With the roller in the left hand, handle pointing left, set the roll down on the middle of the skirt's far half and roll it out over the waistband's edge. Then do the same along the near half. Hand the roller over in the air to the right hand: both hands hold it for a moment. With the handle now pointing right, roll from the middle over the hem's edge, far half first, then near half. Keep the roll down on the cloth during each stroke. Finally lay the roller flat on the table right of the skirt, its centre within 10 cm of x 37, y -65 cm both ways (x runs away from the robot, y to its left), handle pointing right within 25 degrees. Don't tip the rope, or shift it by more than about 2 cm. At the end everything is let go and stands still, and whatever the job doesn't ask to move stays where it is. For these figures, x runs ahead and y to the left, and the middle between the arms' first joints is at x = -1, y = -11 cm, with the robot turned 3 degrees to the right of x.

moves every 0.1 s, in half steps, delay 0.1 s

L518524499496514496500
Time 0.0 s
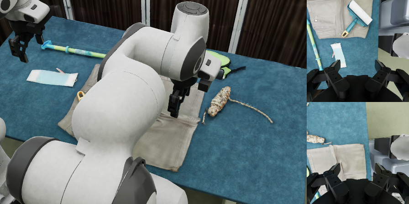C552 R520709411498600496460495409085e475620306 L403706463499600499464499407085e360620354

L536548499495526492500
L536550499493526491500
L546568497491532489494
L552578498489536487494
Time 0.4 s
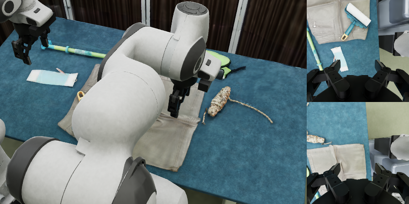C552 R520709411498600496460495409085e475620306 L407711463501600497454498411083e360619358

L544564497491530489500
L546570497491532487500
L550574498489538487500
L542562497491530487500
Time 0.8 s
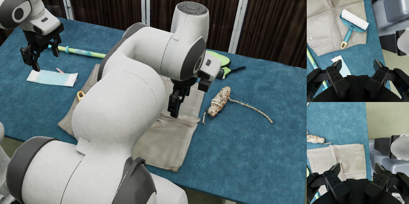C552 R520709411498600496460495409085e475620306 L415721462505599491438497422079e362615367

L546570497491532487494
L550576498491536487494
L544566497491530489500
L546574497491532489500
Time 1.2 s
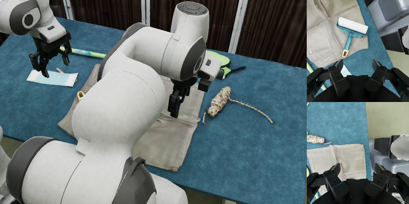C552 R520709411498600496460495409085e475620306 L420729462508599487427497431073e364614375

L550578500491534487500
L546570501491530489500
L550576504491528489495
L552578506493528491495
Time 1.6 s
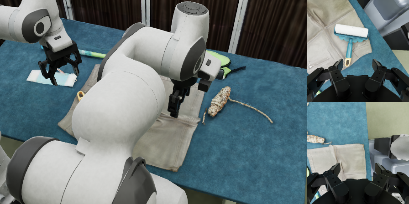C552 R520709411498600496460495409085e475620306 L427739460511598481417498445070e371612386

L552578508493526491500
L540564507494518494500
L533558508496512496500
L527550510498506498500
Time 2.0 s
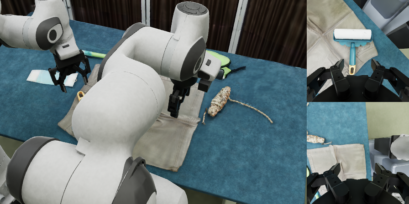C552 R520709411498600496460495409085e475620306 L432748460511597478412499452068e377613395

L525546508
L524542506
L522538506500504498500
L520532505
